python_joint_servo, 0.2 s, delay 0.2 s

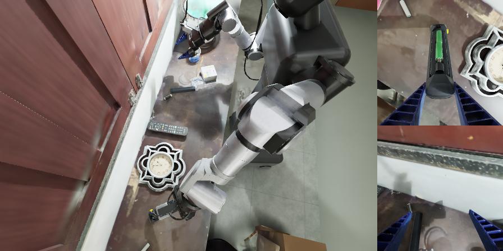R joints -11 -7 -6 -139 -14 86 -92, 446 -212 215, 83 14 -54, 15 -99 -2, 103. L joints 57 157 -8 -78 26 -25 -54, 424 540 152, 33 14 -94, 40 -91 1, 49. Camera 381 541 964, 1 -39 -92, -100 -1 0
right.servo_j([-0.197, -0.115, -0.113, -2.431, -0.244, 1.501, -1.602])
right.gripper.move(0.103)
left.servo_j([0.992, 2.737, -0.133, -1.370, 0.450, -0.441, -0.949])
left.gripper.move(0.049)

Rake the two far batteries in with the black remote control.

left.servo_j([0.728, 2.725, -0.245, -1.817, 0.476, -0.161, -0.954])
left.gripper.move(0.037)
